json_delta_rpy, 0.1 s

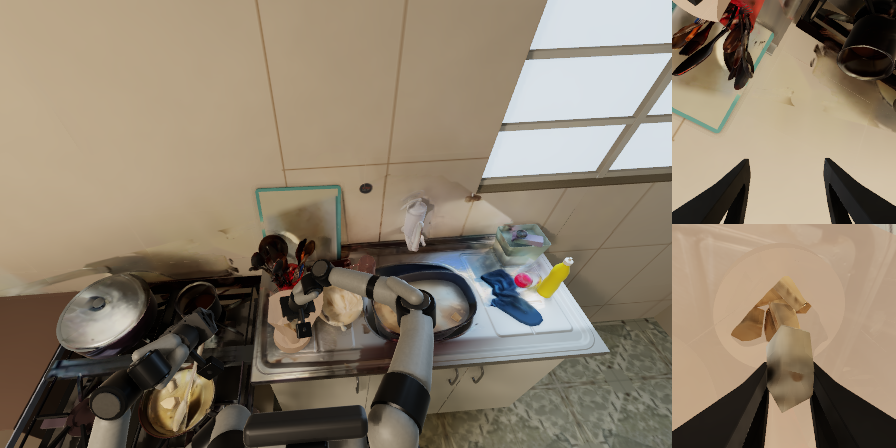R 407 68 258, 1 23 -97, -21 95 22, 24. L 284 262 508, 78 -2 -63, -31 86 -41, 47. Camera -129 -46 1221, 70 -4 -71, -8 -100 -2

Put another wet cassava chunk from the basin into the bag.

{"right": {"position": {"x": 0.4, "y": 0.8, "z": -2.6}, "grip": 0.00}, "left": {"grip": 0.54}}
